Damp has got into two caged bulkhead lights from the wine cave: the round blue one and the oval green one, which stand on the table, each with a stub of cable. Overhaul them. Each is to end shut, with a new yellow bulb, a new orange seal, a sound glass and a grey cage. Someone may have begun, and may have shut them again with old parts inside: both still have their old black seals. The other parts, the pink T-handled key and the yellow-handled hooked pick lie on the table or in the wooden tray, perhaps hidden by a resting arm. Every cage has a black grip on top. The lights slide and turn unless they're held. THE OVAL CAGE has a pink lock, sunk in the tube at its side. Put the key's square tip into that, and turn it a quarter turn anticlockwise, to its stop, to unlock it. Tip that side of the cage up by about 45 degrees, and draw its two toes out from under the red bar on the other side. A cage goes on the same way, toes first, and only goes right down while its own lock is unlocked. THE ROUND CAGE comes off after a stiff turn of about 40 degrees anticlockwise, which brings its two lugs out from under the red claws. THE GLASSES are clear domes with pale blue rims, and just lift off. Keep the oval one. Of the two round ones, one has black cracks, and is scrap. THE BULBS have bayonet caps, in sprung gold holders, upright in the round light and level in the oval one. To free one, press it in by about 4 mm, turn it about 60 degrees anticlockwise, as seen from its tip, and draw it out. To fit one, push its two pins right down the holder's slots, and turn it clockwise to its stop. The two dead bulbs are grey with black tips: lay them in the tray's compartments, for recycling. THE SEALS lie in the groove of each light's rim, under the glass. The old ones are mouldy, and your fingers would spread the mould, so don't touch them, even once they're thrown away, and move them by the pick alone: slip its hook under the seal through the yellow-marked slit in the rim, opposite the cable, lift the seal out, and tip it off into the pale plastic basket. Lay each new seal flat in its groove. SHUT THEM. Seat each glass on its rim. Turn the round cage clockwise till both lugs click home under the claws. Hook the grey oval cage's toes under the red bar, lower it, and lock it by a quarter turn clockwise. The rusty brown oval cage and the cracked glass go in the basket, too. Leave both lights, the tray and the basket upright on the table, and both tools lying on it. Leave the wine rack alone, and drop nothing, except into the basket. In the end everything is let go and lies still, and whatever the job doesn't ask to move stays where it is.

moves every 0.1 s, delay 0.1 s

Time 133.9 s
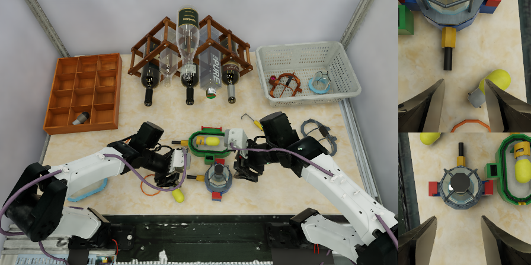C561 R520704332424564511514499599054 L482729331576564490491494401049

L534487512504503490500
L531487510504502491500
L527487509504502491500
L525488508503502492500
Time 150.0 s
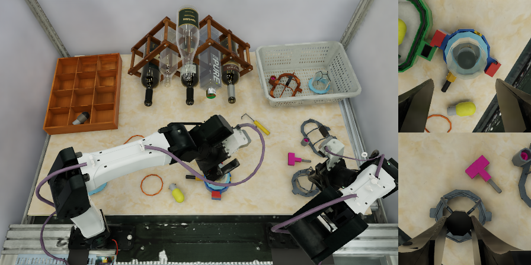C561 R581718331450561561578501563028 L508709334546587521542500409076

R503509494496499497490 L499502499
R504507494496499497490 L499502499
R503505495497499497490
R503504495497499498490
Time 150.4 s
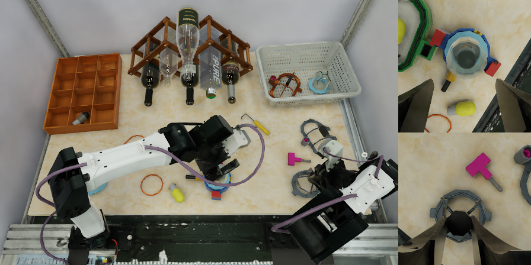C561 R581720330451563561578500563028 L508710334545587521542500409076

R501503497
R500502498
hold
hold
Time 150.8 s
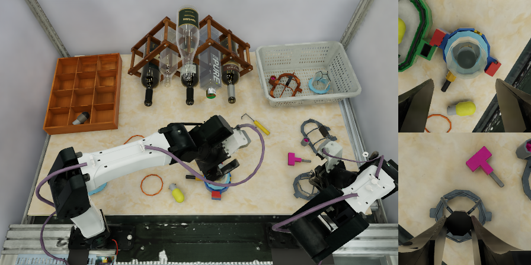C561 R582721329452565559577500564028 L508710334545587521542500409076

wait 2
R499499500500500500523 L506511502500498501500
R499499500500500500523 L512522504500495501500
R499499500500500500522 L513528504500495501500
L511533505500494501500
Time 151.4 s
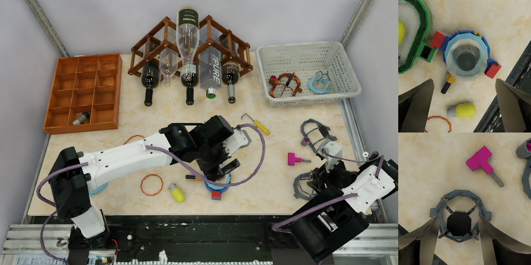C561 R582721329452565559577500564049 L509711334546586521543500410076

R499494500 L508532502500495501500
R499488500 L508527502501496500500
R500478499 L508518502501497499500
R502471499 L507513502
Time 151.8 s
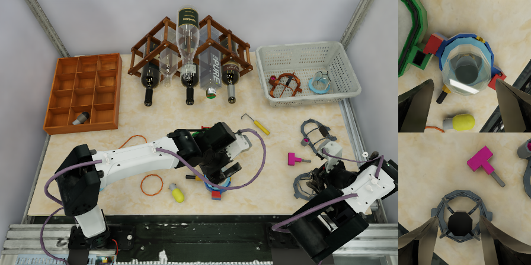C561 R582720329451565558577501564050 L510720335544587521545499411076

R503470499 L506508502
R503475496 L505506502
R503480493 L503507501
R505482493 L502507500
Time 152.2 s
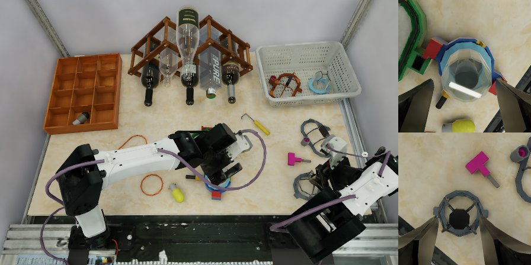C561 R583714329452565559577500563050 L511721335545586522545499411076

R505484493 L502507500
R504487494 L501505500
R504488493
R504488494
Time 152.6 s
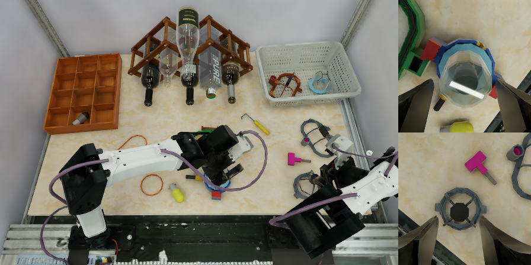C561 R584710327452564560578500563050 L511723335544587523546500411076

R504489494
R503491496
R502493497
R502495498
